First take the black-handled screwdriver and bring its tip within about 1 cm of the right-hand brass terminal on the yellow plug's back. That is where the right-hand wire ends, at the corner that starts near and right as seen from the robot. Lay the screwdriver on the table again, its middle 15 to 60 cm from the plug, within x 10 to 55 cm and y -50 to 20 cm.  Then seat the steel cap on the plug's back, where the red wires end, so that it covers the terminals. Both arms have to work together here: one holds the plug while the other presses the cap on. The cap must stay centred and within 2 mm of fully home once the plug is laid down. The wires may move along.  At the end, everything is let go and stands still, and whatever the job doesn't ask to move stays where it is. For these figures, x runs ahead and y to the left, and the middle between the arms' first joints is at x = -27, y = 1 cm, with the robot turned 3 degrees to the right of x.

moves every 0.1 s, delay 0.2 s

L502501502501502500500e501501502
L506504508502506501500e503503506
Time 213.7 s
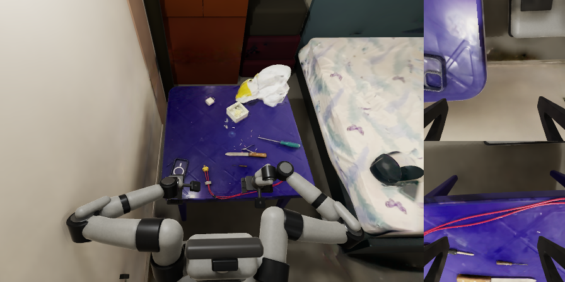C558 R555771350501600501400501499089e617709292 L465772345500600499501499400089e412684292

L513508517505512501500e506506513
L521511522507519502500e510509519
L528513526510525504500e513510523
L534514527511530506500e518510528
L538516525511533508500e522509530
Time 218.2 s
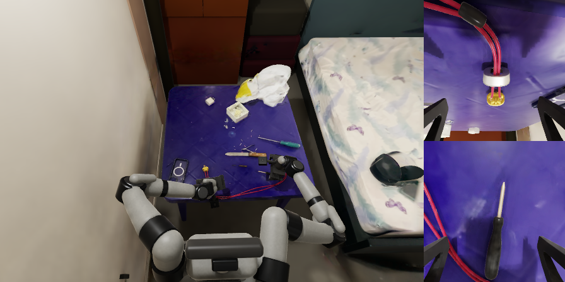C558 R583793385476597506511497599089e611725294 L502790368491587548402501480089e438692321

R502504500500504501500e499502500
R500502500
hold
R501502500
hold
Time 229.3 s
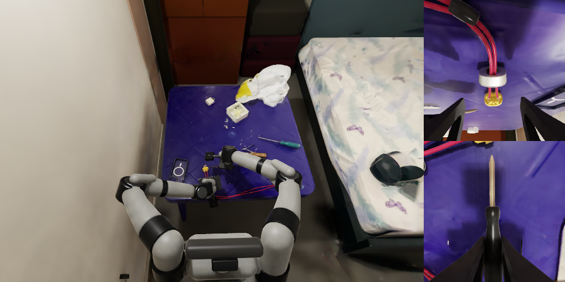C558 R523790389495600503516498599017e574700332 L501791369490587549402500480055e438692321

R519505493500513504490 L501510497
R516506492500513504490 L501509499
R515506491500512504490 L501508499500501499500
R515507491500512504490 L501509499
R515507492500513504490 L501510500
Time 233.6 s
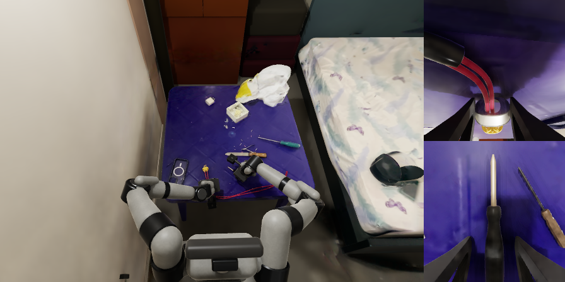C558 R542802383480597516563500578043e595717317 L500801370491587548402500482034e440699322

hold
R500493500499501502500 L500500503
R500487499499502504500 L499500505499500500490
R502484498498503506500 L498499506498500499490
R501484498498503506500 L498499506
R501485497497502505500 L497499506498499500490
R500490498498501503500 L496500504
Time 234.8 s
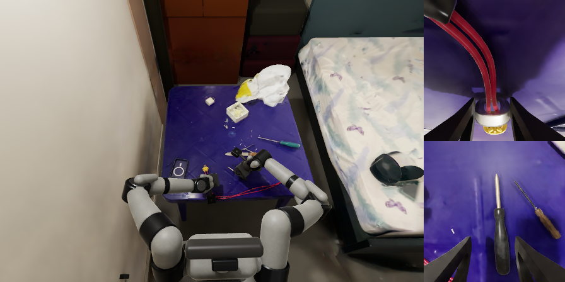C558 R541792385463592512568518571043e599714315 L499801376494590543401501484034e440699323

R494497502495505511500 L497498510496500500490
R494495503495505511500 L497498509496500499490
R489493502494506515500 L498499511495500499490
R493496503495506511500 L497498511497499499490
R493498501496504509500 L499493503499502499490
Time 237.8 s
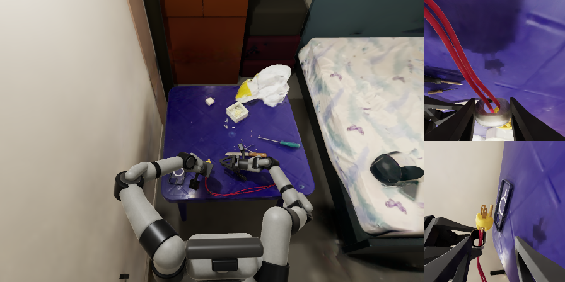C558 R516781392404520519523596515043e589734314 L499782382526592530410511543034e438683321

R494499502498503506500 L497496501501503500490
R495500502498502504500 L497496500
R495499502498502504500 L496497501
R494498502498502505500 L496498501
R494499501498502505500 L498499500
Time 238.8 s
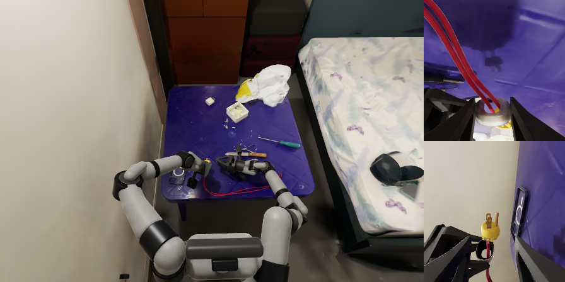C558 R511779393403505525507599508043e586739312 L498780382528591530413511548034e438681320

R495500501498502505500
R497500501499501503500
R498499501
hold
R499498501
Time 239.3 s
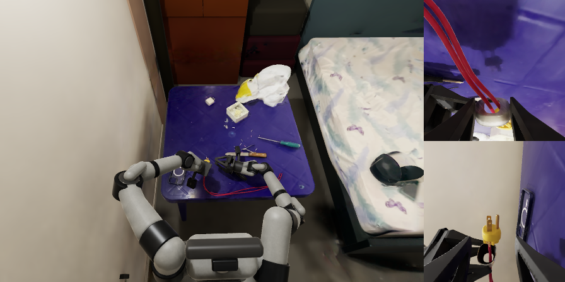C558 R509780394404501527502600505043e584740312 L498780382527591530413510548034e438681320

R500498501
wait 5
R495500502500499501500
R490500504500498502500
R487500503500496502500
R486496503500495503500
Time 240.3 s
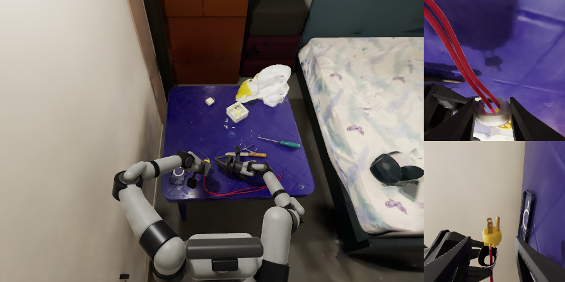C558 R509779394404499528500600505043e583740313 L497780382527591530413510548033e438681320

R488497503500496502500
R489498502500497501500
R492498501501497501500
R494499501500497501500
R494499501500497501500
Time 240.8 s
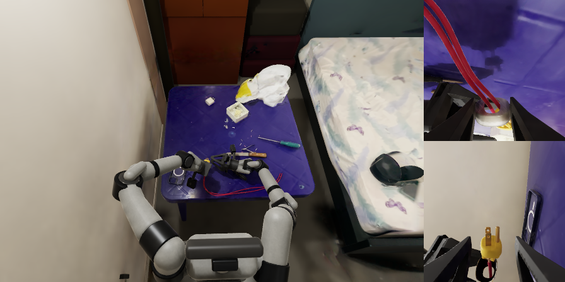C558 R503780396403495523496600505043e577738318 L497780382527591530413510548033e438681320

R493498502
R493497501500498501500
R494498501500498501500
R495499501500497501500
R495499501
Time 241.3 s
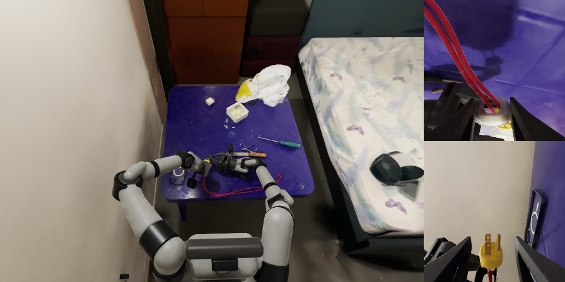C558 R500780397402493521494600505043e573737322 L497780382527591530413510548033e438681320

R494497501500498501500
R494498501
R494500501500497501500
R494499501500497501500
R493497501
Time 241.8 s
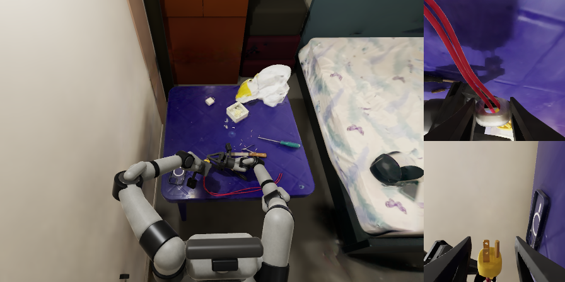C558 R498780398402491518491600505043e569735325 L497780382527591530413510548033e438681320

R493495501500498501500
R496499500
hold
hold
hold
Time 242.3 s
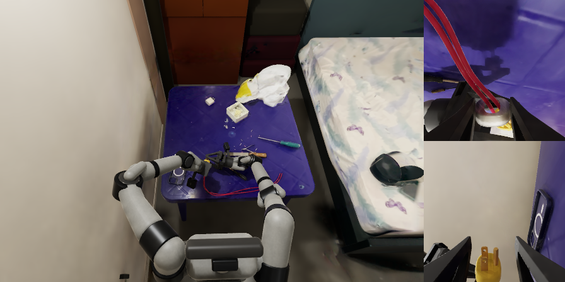C558 R496780398402489516490599505043e564732328 L497780382527591530413510548033e438681320

hold
hold
hold
hold
hold
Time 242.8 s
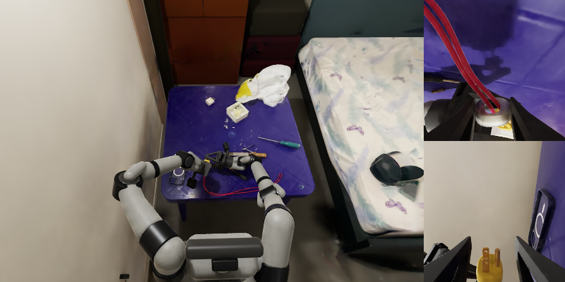C558 R496779398402490516490599505043e564731328 L497780382527591530413510548033e438681320

R501500500500500500460
R501500500500500500460
R501500501500500500470
R500500500500500500485
R500500500500500500485
R500500500500500500485
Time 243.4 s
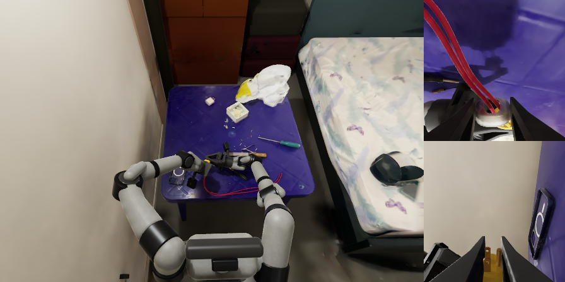C558 R496779398402489515490599504016e564731328 L498780382527591530413510548033e438681320

hold
hold
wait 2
L500500502499495504490
L500500504498490509490
L500500504498488511490
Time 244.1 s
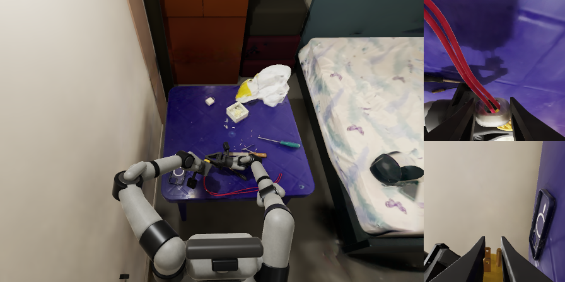C558 R496779398402489516490599504016e564731328 L497780382526592530412510547033e439681321

L501499506499488511490
L501499506498487511490
L501498507498487511490
L501498507499487510490
L501499506499488510490
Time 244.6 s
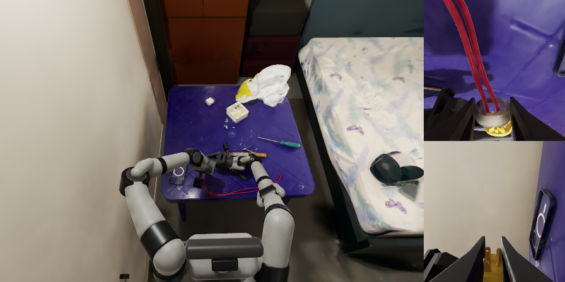C558 R496779398402489516489599504016e564731328 L497781383502596529404494527033e444681324

L502497509500492506490
L503495512502497502490
L504497513
L503498516502500499490
L504499519503500499490
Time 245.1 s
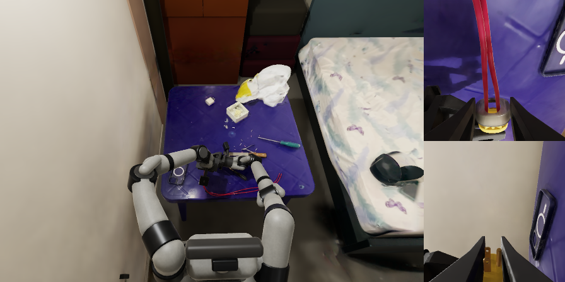C558 R496779398402489516489599504016e564731328 L497780386488596526402484515033e449682326

L504499520503500499490
L505498521504500499490
R497500497 L502497521504500500490
R494499495498498502490 L501497520505499500490
R492498494499497502490 L499496519509495502490
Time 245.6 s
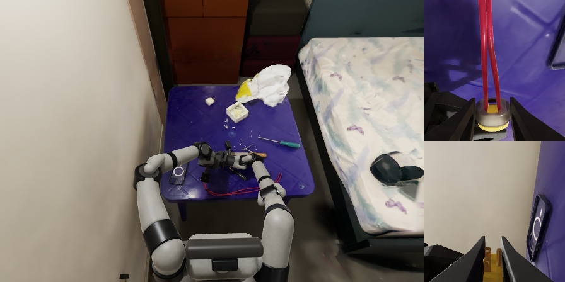C558 R498779400402490518491599506016e565731328 L500781390490596526403485517033e452684328

R489497492499497502490 L499496518513492504490
R487497491498496503490 L497495516507496502490
R487497490498496503490 L497493516499502497490
R486496491498496503490 L496491517495505495490
R488497491498497503490 L498490518495505495490
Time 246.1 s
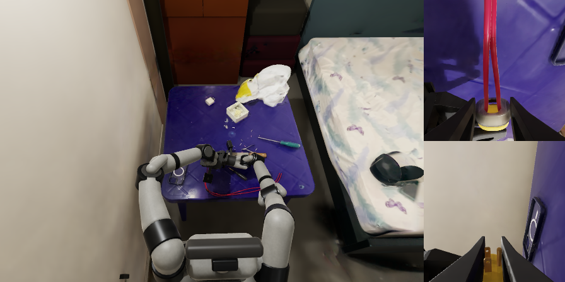C558 R500780401402492519493599507016e565730329 L501782391488595529403483516033e454685329

R490498492498497503490 L499490518503499499490
R490499491498496503490 L500491517511493503490
R489499490498496503490 L500492515511493503490
R485498490498496502490e497503499 L498490515507496501490
R486499490498496501490 L498490515505497500490
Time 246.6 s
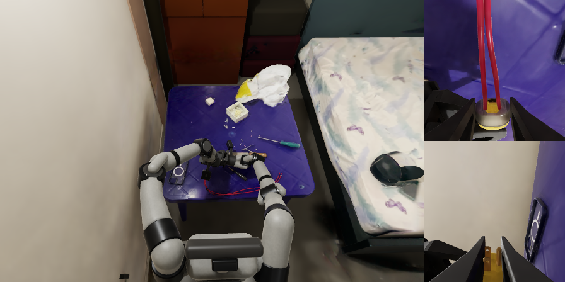C558 R500779402402490519492599507015e564730329 L501781392491596526403486520033e455685329

R488500490498496502490 L499491515505498500490
R489501489497496502490 L499492514505498500490
R488500490497496502490 L499492514505498500490
R488500490497497502490 L499492514505498500490
R488500490497497502490 L499492514505498500490
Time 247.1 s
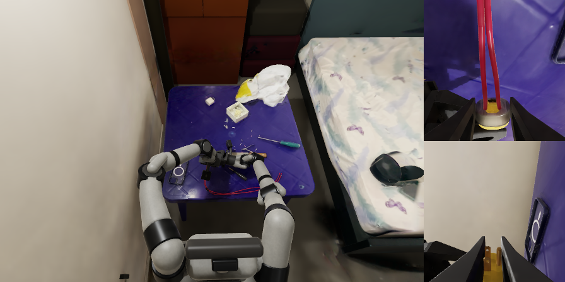C558 R499779402402491519492599508016e564730329 L501781392490596526403485519033e455684329

R489501489498496502490 L500492514505498500490
R489500490498496502490 L500492514505498500490
R488500490498496502490 L499492515505498500490
R488499490498496503490 L498492515505498500490
R488499490498496502490 L499492515505498500490
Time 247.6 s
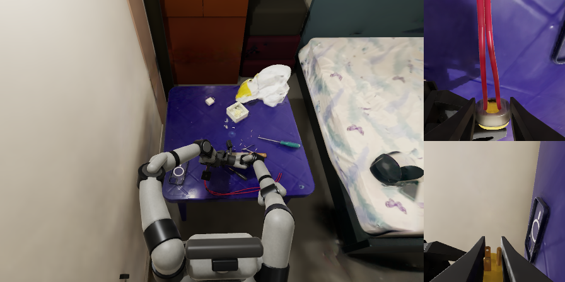C558 R499779402402491519492599507015e565730329 L501781392490596526403485519033e455684329

R488499491498497502490 L499492515505498500490
R488501490497497502490 L498492515505498500490
R489501490498496502490 L498492515505497500490
R488501490498496502490 L498492515505497500490
R488499491498497503490 L499492515505498500490
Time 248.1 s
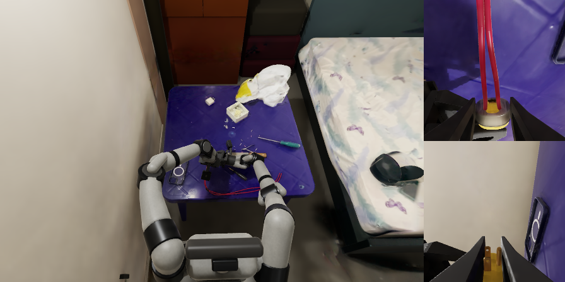C558 R499779402402491519492599507015e565730329 L501781392490596526403485519033e455684329

R488499491498497502490 L499492515505498500490
R489501490497497502490 L499492515505498499490
R489501490498496502490 L498492515505497500490
R489500490498496502490 L499492515505498500490
R488499490498497502490 L500492515505498499490
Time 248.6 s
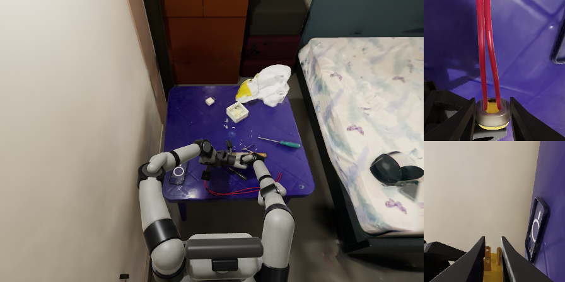C558 R499779402402491519492599507015e565730329 L501781392490596526403485519033e455684329

R489500490497497502490 L499492515505498499490
R489501490498496502490 L499492515505498500490
R488500490498496503490 L500492515505498500490
R488499491498496503490 L500492515505498500490
R488499490498497502490 L498492515505498500490
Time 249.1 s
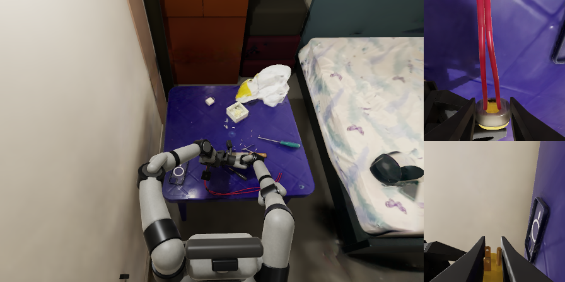C558 R499779402402491519492599507016e565730329 L501781392490596526403485519033e455684329

R488499490497497502490e498504498 L498492515505498500490
R489501490498496502490 L499492515505498499490
R489500490498496503490 L499492515505498499490
R488499490497496502490 L499492515505498500490
R489500490497497502490 L500492515505498500490
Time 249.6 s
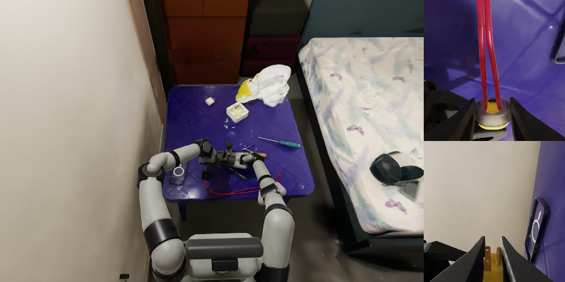C558 R499779402402491519492599508016e565730329 L501781392490596526403485519033e455684329

R489501490497496502490 L500492515505498499490
R490501490498496502490 L499492515505497499490
R489499490498496502490e497505498 L499492515505498500490
R489500490497497502490e499506497 L501492514505498499490
R489501490497497502490 L500492514505498499490
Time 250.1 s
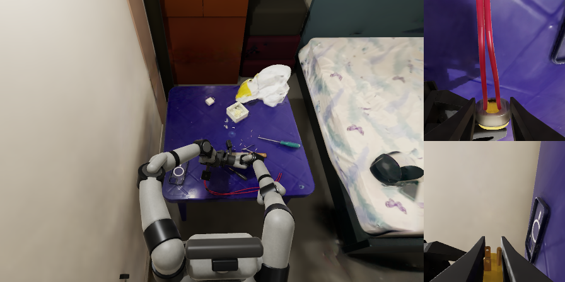C558 R499779402402491518492599508016e564729330 L501781392490596526403485519033e455684329

R490501490497496502490 L500492514505498499490
R490500490498496502490 L500492515505498500490
R489499490498497503490e497504498 L500492514505498500490
R489501490497497502490 L500492514505498500490
R489501490497497502490 L499492515505498500490
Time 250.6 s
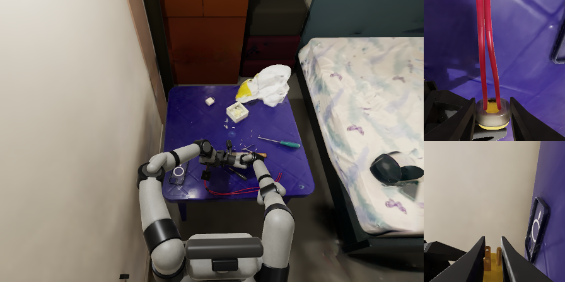C558 R499779402402491518492599507015e564729329 L501781392490596526403485519033e454684329

R489500490498497502490 L499492515505498500490
R489501490498496502490 L498492515505498500490
R489501490498496502490 L499492515505498500490
R488499490498496503490 L499492515505498500490
R489500490497497502490 L498492515505497500490
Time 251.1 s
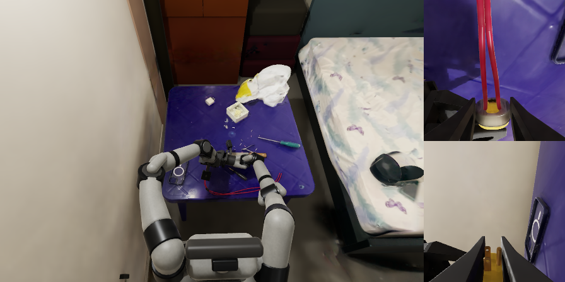C558 R499779402402491519492599508016e565730329 L501781392490596526403485519033e454684329

R489500490497497502490 L498492515505497500490
R489501490498496502490 L499492515505497499490
R489501490498496502490 L499492515505498499490
R488499490498497503490e497504499 L500492515505498500490
R489500490497497502490 L500492515505498500490
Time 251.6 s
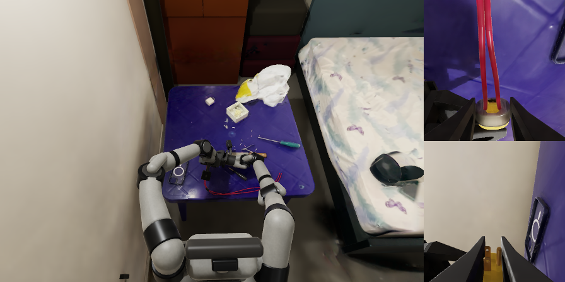C558 R499779402402491519492599507016e565729329 L501781392490596526403485519033e454684329

R489501490498496502490 L499492515505498499490
R489500490498496502490 L498492515505498500490
R488499490497496502490e497505498 L499492515505498500490
R489501490497497502490 L500492515505498500490
R489500490498497502490 L499492515505498499490
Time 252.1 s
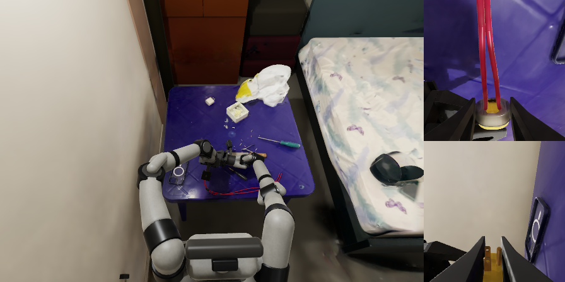C558 R499779402402491519492599507016e564729329 L501781392490596526403485519033e454684329

R489501490498496502490 L496494509504497500490
R489501490498496502490 L495495505503497500490
R489499491497497503490 L495496502502497500490
R491499493498498502490 L496496501501497500490
R493500494 L497496501
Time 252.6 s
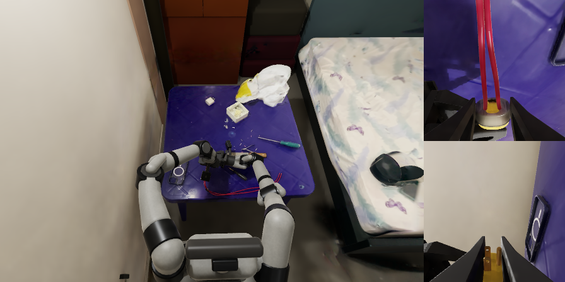C558 R499779401402491518492599507015e564730329 L500781391490596527403485518033e454684329

R495500495 L498498500
R497500497 L498498500
R498500498 L498498500501498500490
L498498500
L498499500
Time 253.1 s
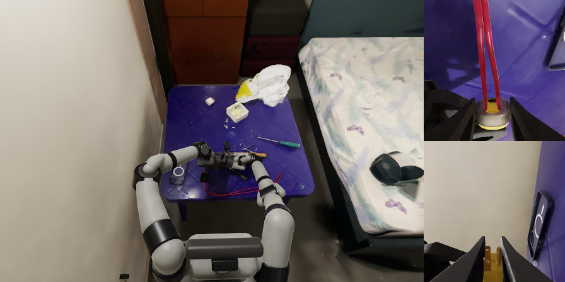C558 R497779399402490516490599505015e564731328 L498781389489596526403484516033e452683328

hold
R501499502 L500499502
R502500501 L501499502
L501499502
R501500501
hold
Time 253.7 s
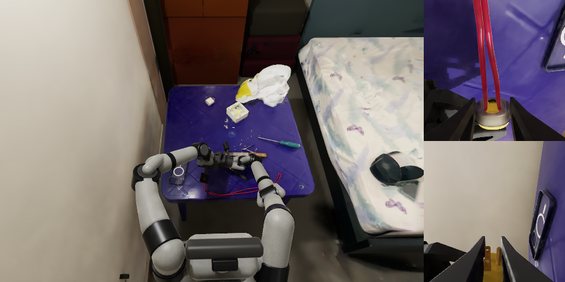C558 R496779399402489516490599505015e564731328 L498781389488596527402484515033e451683328

hold
R501500501500500500525
R501500501500500500525
R499501499500499500522
R499500500500500500505
hold
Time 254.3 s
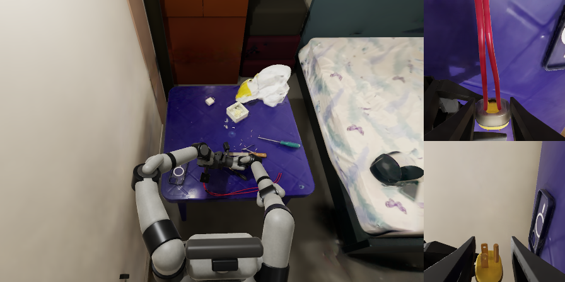C558 R496779398402489516490599504036e564731328 L498781390488595527402484514033e451683328

hold
hold
R506500499 L500502499498499499490
R513501498 L500503499498498498490
R518502497 L500503500499496497490
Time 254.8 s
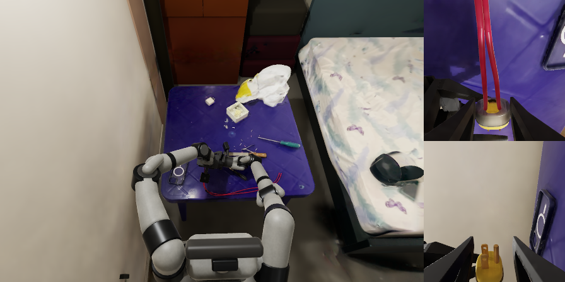C558 R496779398402489516489599505038e564731328 L498780390488595527402484514033e451683327

R519503496 L500505498499496496490
R517502496 L499506499499496496490
R512502497 L501505498499497497490
R511502497 L502509498499497497490
R510501497 L501513499499497496490
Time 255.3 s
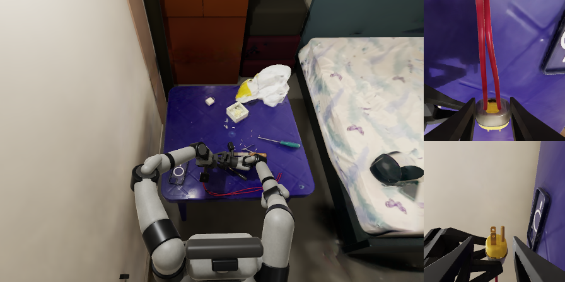C558 R503779398402489516490599505038e568731327 L497781390490596526401487510033e450684327

R513501496 L500517499498497496490
R513500496 L498517500499497497490
R512500497 L499515502500497497490
R511501497 L500514500499498497490
R510500497 L499514501499498498490
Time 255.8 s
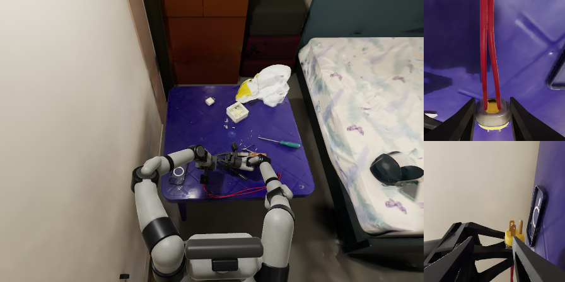C558 R508779397402489516490599505038e571731326 L497787389493597524400492505033e449688328

R508500497 L501512501500498498490
R506499498 L502510501
R504499498 L501510501500499498490
R503499498 L501509501500499498490
R503500498 L501508500500498498490
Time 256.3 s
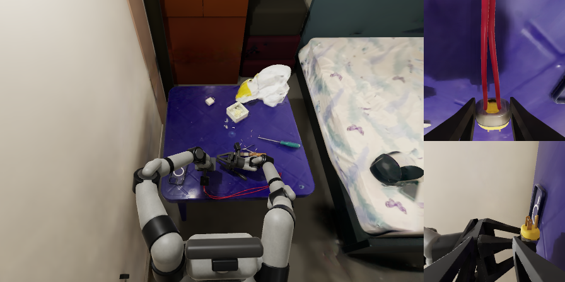C558 R511778397402489516490599506038e574731325 L496793389495597523400494502033e449691328

R503501498 L502507501
R503502498 L501507501500499498490
R503502498 L502507501
R503502498 L501507501
R503502498 L501506501500499498490
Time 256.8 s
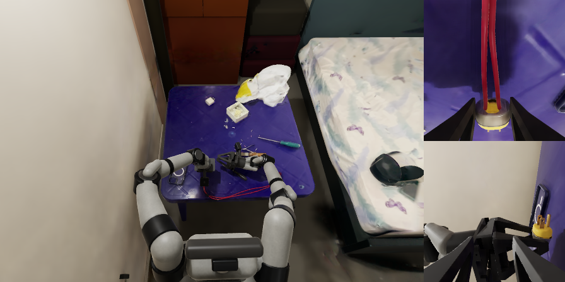C558 R512777397402488516489599506038e575731325 L495796389496597522400496500033e449694328

R503501498 L502506501
R503502498 L501506501
R503502499 L500507501500499499490
R503502498 L501506501500498498490
R504502498 L502506501
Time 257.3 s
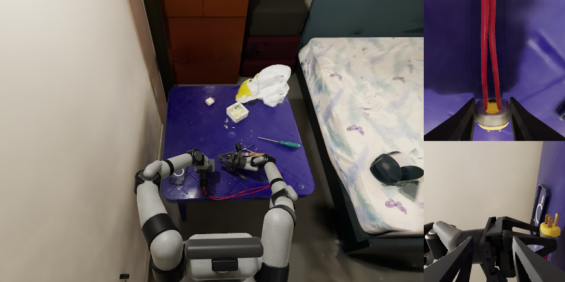C558 R512776396402488515489599506038e576731324 L495798390497598522400497499033e450695328

R504502499 L501506501
R502503499 L501505500
R502502499 L502503501
R501501499 L502502501
R502502499 L502502501
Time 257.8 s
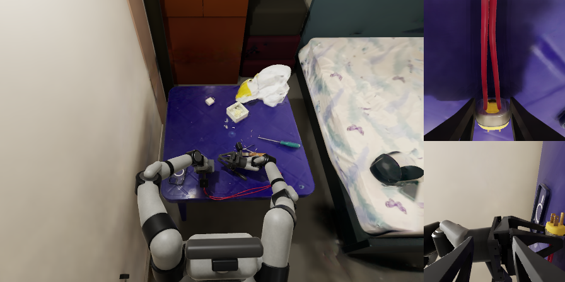C558 R513776396402488515489599506038e576731324 L495800390498598522400498498033e450697328

R501502499 L502501500
R500502499
hold
hold
hold
hold
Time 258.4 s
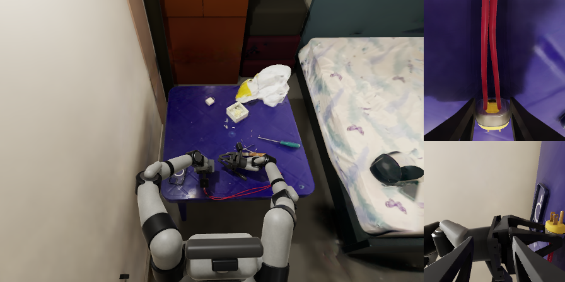C558 R513776396402489516489599505038e576731324 L495800390498598522400499498033e450697328

hold
L500500500500500500521
L500500500500500500521
L500500500500500500520
hold
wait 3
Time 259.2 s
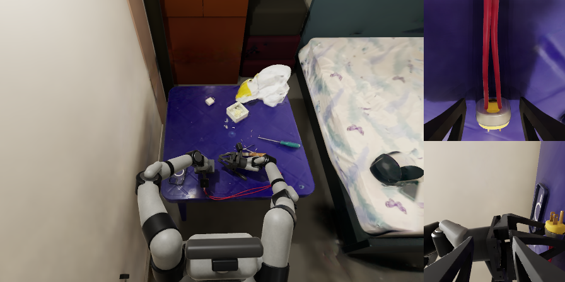C558 R513777396402489516489599505039e576731324 L495800390499598522400499498053e450696328

L500477499
L500453498
L498459501
L493481505
L494500498
L494503496
L495503496
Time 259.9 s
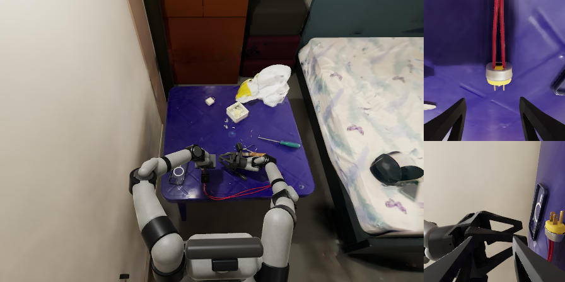C558 R513777396402489516489599505039e576731324 L497787391500597524400500498053e447689327

L495503496
L497502497
L498501499
hold
hold
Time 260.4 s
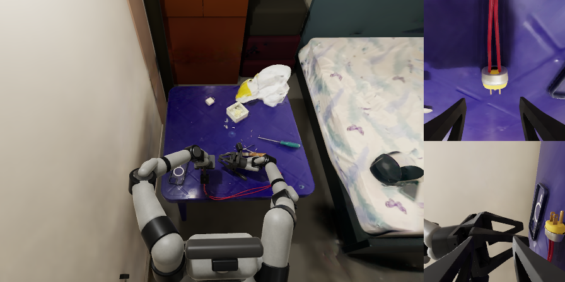C558 R513777396402489516489599505039e576731324 L496788390499597523400499498053e447689327

hold
hold
hold
hold
hold
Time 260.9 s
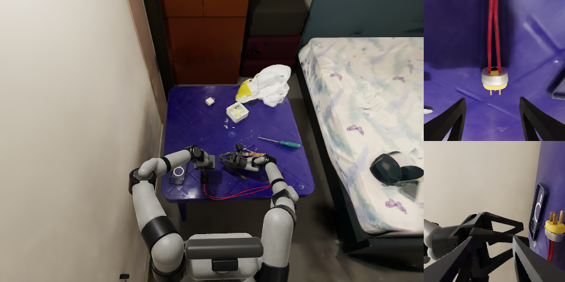C558 R513777396402489516489599505039e576731324 L496788390499597523400499498053e447689327

hold
hold
hold
hold
hold
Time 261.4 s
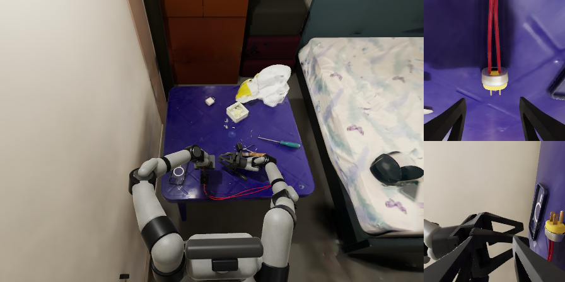C558 R513777396402489516489599505039e576731324 L496788390499597523400499498053e447689327

hold
